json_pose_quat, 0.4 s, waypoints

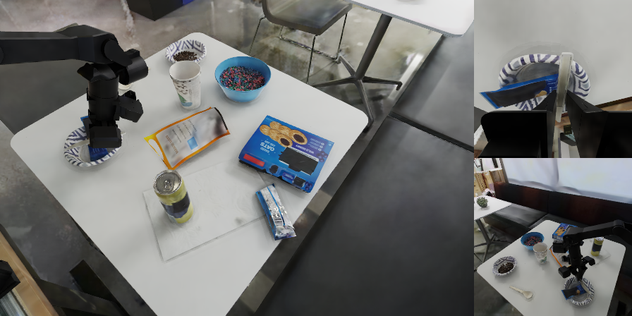R 335 120 66, -34 19 -92, -49 -87 0, 8. Camera 234 -407 566, 44 37 -82, 64 -77 0
{"arm": {"position": [0.335, 0.120, 0.066], "rotation": [0.050, -0.949, 0.247, 0.191], "gripper": 0.008}}

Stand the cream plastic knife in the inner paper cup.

{"arm": {"position": [0.387, 0.099, 0.142], "rotation": [0.087, -0.978, 0.183, 0.044], "gripper": 0.000}}
